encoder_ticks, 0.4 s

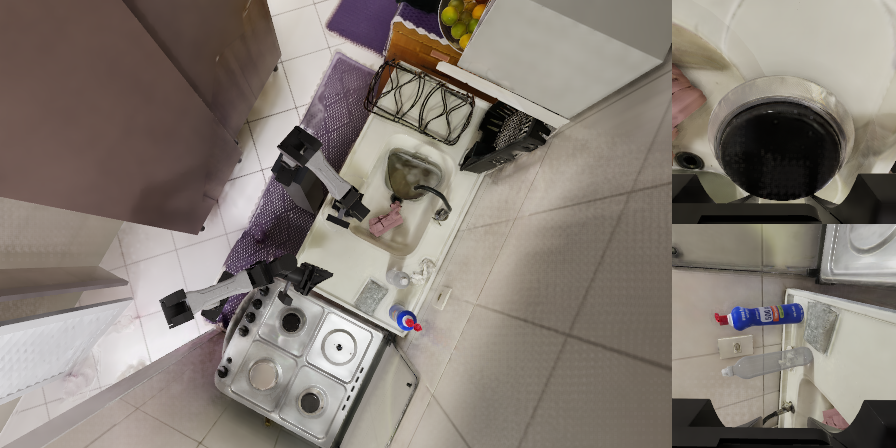R joints 51 85 55 -3 40 113, 340 -18 273, 91 8 -41, -41 -4 -91, 47. L joints -13 100 58 -49 -8 73, 279 311 94, 1 15 -99, -100 -6 -2, 47. Camera 345 42 1466, -5 9 -99, 89 46 0
2624,3013,2677,2009,2508,3329,47,1896,3190,2712,1487,1954,2875,47

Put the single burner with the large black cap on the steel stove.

2624,3013,2677,2009,2508,3329,49,1829,3251,2792,1433,2003,2541,47
